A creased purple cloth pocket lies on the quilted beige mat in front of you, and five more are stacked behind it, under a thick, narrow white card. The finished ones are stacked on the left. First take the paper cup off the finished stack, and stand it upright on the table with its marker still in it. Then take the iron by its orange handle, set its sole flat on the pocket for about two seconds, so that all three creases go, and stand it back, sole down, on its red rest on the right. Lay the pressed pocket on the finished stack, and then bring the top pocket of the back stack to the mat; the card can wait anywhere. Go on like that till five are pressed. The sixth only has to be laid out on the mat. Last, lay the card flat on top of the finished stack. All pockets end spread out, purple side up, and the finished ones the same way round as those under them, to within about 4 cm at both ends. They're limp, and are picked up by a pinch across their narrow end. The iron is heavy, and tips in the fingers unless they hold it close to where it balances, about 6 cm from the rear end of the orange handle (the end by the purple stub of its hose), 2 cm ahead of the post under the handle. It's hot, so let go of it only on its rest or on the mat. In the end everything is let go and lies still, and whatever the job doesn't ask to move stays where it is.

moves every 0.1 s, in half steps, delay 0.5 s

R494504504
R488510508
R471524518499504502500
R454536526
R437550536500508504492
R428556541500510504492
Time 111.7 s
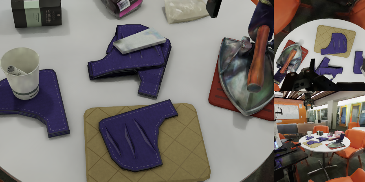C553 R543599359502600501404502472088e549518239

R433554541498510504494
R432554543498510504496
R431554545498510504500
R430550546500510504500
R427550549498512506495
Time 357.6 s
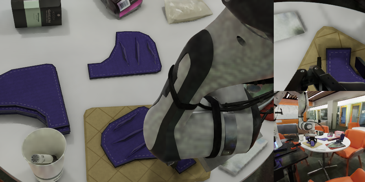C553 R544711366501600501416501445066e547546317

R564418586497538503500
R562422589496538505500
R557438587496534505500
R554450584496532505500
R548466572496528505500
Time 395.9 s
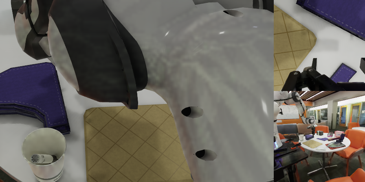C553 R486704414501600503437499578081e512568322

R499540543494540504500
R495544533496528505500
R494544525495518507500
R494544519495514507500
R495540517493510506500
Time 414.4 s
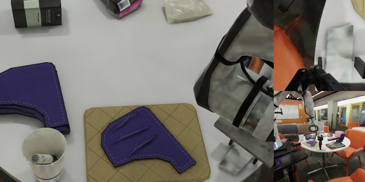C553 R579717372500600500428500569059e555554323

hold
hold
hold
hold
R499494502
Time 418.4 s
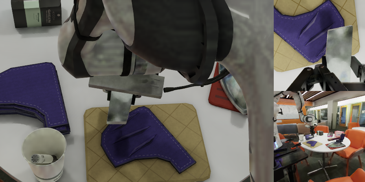C553 R503694392497600502401497511050e523546312

R416526540497478492490
R418526539497478492490
R417526541497478492490
R417528541497476492490
R421528543497478492490
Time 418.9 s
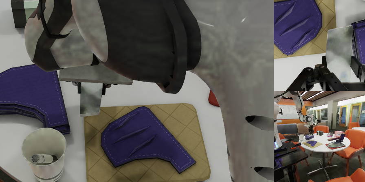C553 R487694397497600502400497498050e518551314

R424532542499478493490
R432536538499478493490
R444538535499480493490
R459548530497486492490
R474552526497490492490
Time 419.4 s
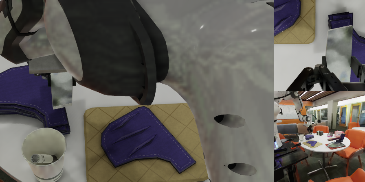C553 R470694401497600501401497484050e512557316

R484554523499494491490
R490552519499496491490
R496548516499496491490
R499546513499498493490
R502542510499498493490
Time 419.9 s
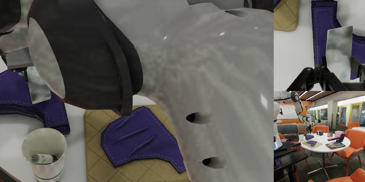C553 R458696405497600500403497475050e508565318

R505540509499498493490
R505540509499498493490
R505534509499498493490
R505530509499498493490
R505526509501498494490
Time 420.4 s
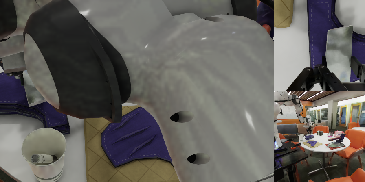C553 R456701406497600500404497473050e507570320

R506524507499498493490
R506524507499498493490
R506524507499498493490
R506522507501500494490
R504516506
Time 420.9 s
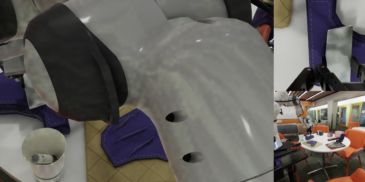C553 R456703407497600500404497473050e506572320

R503508503
hold
R502498501
hold
hold
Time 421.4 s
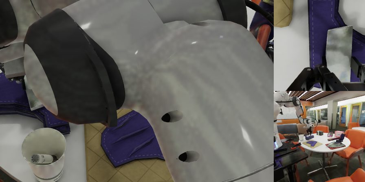C553 R457706407499600500404499472050e506574321

hold
hold
hold
hold
hold
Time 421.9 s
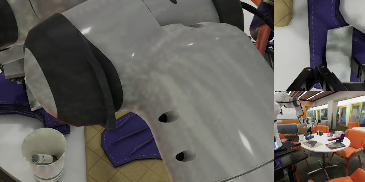C553 R457706408500600500404500473050e506576321

hold
hold
R503496499500500500526
R501496498500500500526
R501496498500500500526
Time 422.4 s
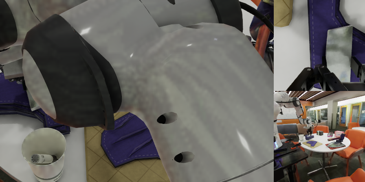C553 R457706408500600500404500473050e506576321

R501496498500500500520
R501488498500500500511
R501480498
R502458496
R502438494
R510410487498500499505
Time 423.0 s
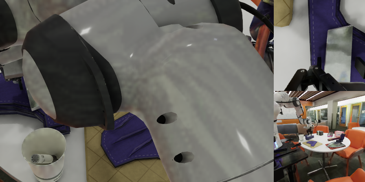C553 R457706408501600500404501473075e506575321

R518388479498500499505
R529376467498500499507
R538372455
R543388451496498498505
R543404451
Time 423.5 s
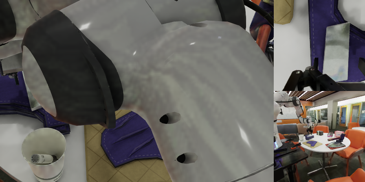C553 R456700409500600501404500473078e507571320

R533434458
R527456466
R520478474
R514490482
R510496487
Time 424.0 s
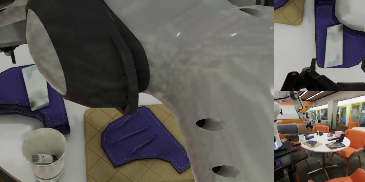C553 R460679406500600501403500474087e510557314

R508498492
R505496493
R504494495
R503494497
R503496497
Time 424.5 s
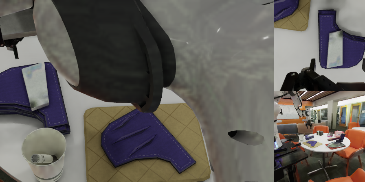C553 R463674402501600500403501474087e512550311

hold
hold
hold
R497502503
R495502502
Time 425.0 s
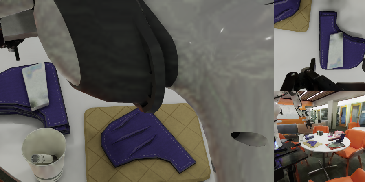C553 R463674402501600499404501473087e513550310

R495502502
R495502502
R497502503
hold
hold
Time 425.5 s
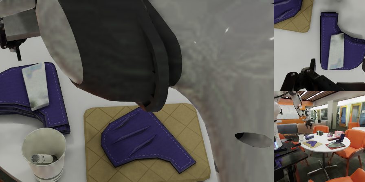C553 R464673401501600499404501472087e513549310

hold
hold
hold
hold
hold
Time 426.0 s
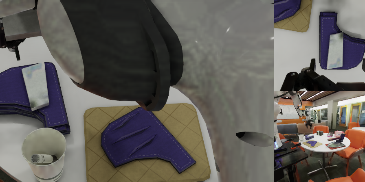C553 R463673401501600499404500472087e513549310

hold
hold
hold
hold
hold
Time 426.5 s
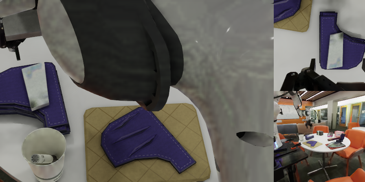C553 R463673401501600499404500472087e513549310

hold
hold
hold
hold
hold
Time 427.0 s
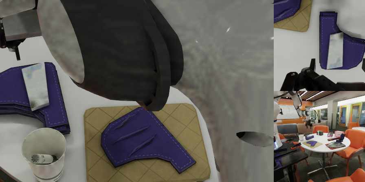C553 R463673401501600499404500472087e513549310

done
